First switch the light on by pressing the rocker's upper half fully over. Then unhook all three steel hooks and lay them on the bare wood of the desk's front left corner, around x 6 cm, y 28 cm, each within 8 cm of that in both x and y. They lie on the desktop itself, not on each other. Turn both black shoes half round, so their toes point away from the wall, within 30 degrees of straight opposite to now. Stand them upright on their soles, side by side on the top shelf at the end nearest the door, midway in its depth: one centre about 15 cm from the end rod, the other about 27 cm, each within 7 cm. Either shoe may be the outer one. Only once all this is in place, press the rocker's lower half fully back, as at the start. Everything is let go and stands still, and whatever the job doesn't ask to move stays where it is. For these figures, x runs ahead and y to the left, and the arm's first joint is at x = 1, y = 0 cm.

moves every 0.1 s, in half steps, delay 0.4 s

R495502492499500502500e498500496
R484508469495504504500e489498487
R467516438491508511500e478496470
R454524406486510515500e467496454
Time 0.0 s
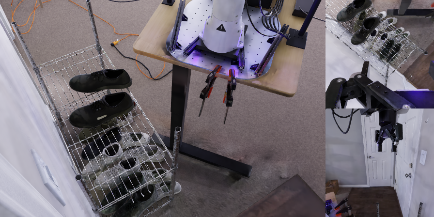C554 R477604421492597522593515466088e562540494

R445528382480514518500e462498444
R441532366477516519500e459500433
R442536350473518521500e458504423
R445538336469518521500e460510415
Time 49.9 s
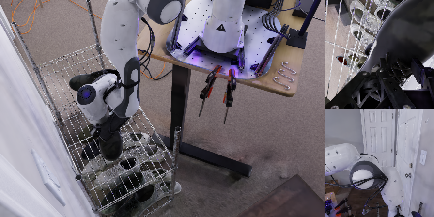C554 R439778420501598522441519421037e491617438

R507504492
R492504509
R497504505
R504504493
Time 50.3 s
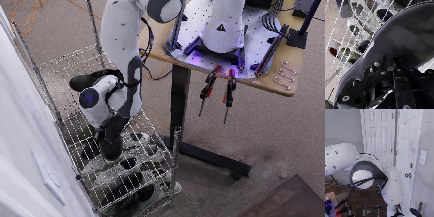C554 R439777418500597522449519416002e491617438

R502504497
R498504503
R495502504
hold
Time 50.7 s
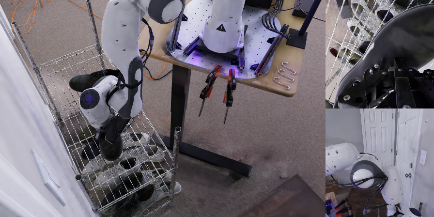C554 R439777418500597522449519416000e492617437

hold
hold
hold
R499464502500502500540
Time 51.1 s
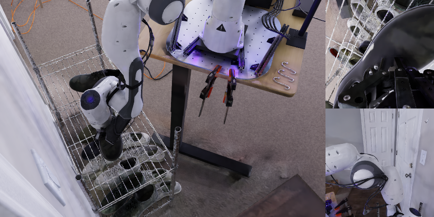C554 R439778418500597522449519416000e492617437

R498428503500504500540
R493434512501520498540
R490468520502532497540
R486504519499534497540
R482502517499536497540
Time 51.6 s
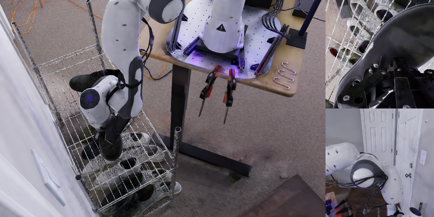C554 R439774418500598522448519417006e492615438

R483492516499536497540
R482490515500534496539
R485494517499534497530
R483496516499534497521
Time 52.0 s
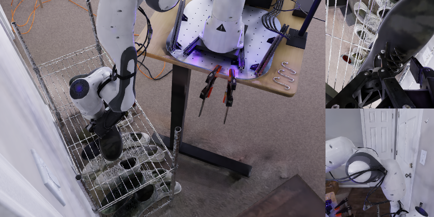C554 R436768422506597522431520431043e490609441

R490498508499520497512
R492498505499516497500
R492498505500520500500
R489496510501520498500
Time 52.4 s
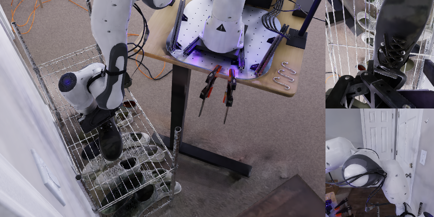C554 R432766426514597520415522451080e488609444

R492498509501514498500
R492498505499514497500
R493498508500516500500
R492498509500516500500
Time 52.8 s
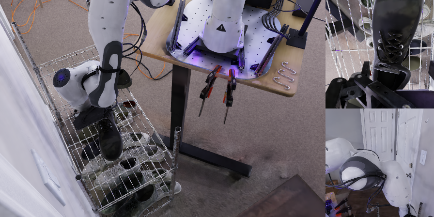C554 R430765428517597517409523464087e487610446

R495498504500508500500
hold
hold
hold
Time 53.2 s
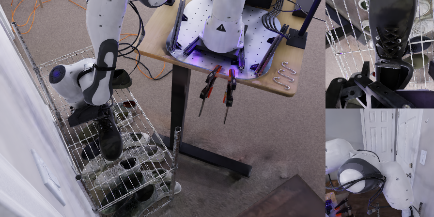C554 R428765430520597515406523475087e486610448

hold
R507526504
R514552511498498499500
R515572514
R512566512498498499500
R509558505
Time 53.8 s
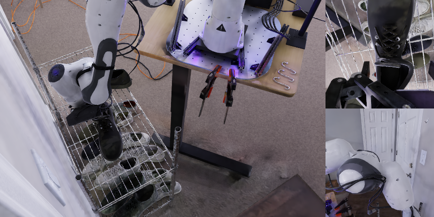C554 R428765430520597515406524477087e486612448

R510558503
R509550505
R504538505
R500516500
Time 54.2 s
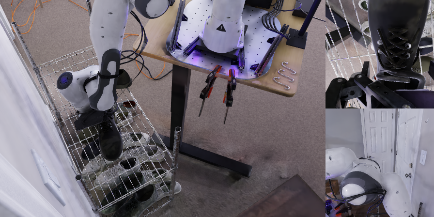C554 R432778433521597515406524475087e485621449

R498506499
R501502498500500500460
R500502500500500500460
R500500500500500500460
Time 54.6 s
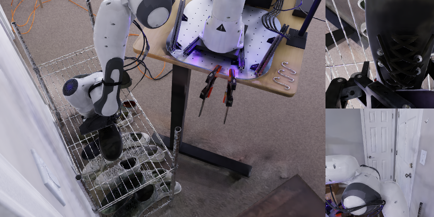C554 R434788434521597515406524475087e485630449

R500498500500500500460
R502478501500500500460
R502458501500500500460
R500438500
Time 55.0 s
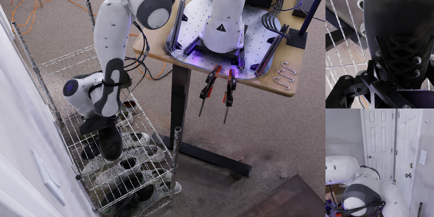C554 R434788434521597515406524475075e485630449

R500434500
R503462502
R503488502
R502504501
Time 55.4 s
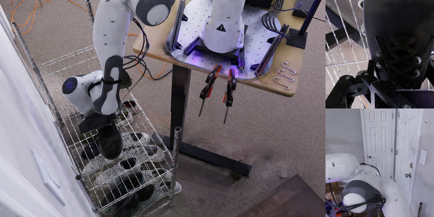C554 R434784434521597515406524475075e485626449

hold
R497496498
R498496499
hold
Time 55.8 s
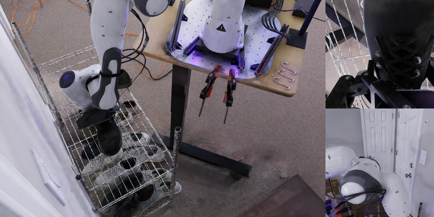C554 R434777434521597515406525475075e485619449

hold
hold
hold
R500500496500492500490e501498498
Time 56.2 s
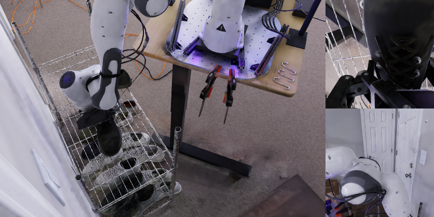C554 R434777434521597515406524475075e485619449

R503500483501472503490e506498487
R507502462500444504490e514498473
R514504443501420505490e521498459
R523504427501404505490e526498453
R528502416502394504490e530496450
R538502411502390501490e532496451
R547502407503392499490e534498453
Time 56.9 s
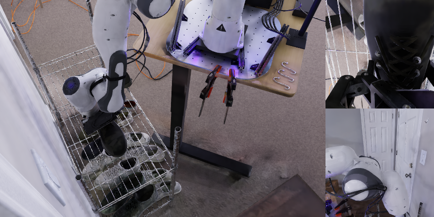C554 R435777428514597520419523446075e487619445

R553504413501400498490e532498459
R554504427501414498490e528498466
R542502446501434498490e522498476
R525500471501462498490e513498487
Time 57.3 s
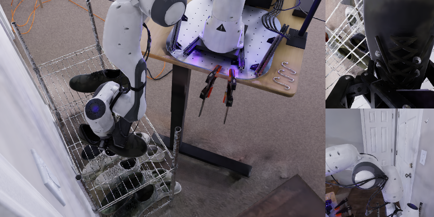C554 R442778409494597524484523404075e494618435

R505498491500488500490e505498496
hold
hold
hold
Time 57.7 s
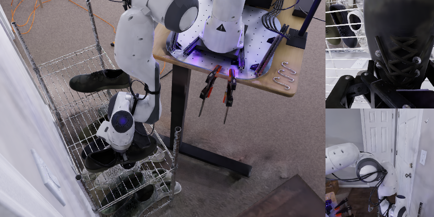C554 R453779395483597518540524411075e499618428

hold
hold
R500526500
R500552500
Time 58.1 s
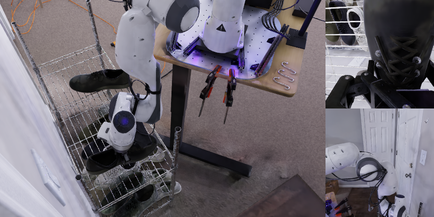C554 R453779394482597518542524413075e500619427

R498558499
R496542495
R493512496
R497504498
R500502500500500500514
R500502500500500500513
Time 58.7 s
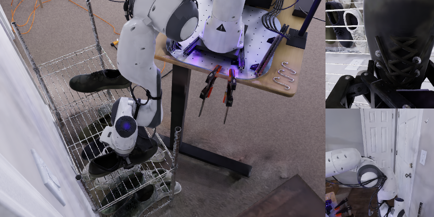C554 R454787395482597518542524413075e500626427

R501498498500500500513
R500498500500500500508
R508470495
R512442491
